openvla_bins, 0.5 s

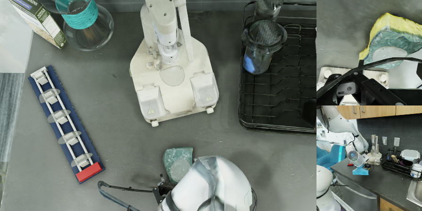R 49 148 842, -19 -34 92, -91 41 -4, 82. Camera 888, -10 -31 -95

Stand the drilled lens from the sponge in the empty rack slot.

128 129 131 128 128 128 234
